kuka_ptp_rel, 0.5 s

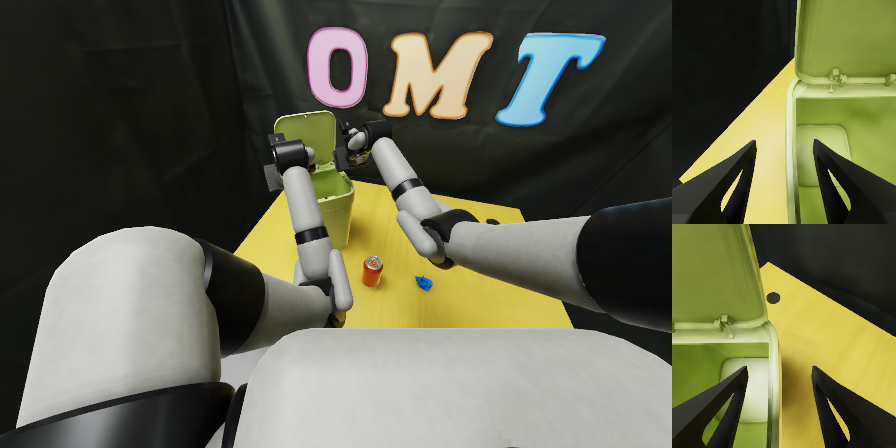R joints -34 -15 -12 -74 6 63 0, 718 26 316, 68 27 -69, 36 -93 0, 59. L joints -4 -27 3 -122 -31 82 4, 613 216 317, 67 29 -69, 38 -93 -3, 53. Torso joints 706. Base. Camera 64 58 692, 70 0 -72, 0 -100 1

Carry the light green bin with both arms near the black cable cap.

R: PTP_REL {A1 -0.96, A2 -0.64, A3 0.26, A4 1.62, A5 -0.54, A6 -0.25, A7 0.00}
R: GRIP(58.8)
L: PTP_REL {A1 0.00, A2 -1.53, A3 0.00, A4 0.27, A5 -3.55, A6 -0.42, A7 -3.33}
L: GRIP(53.7)
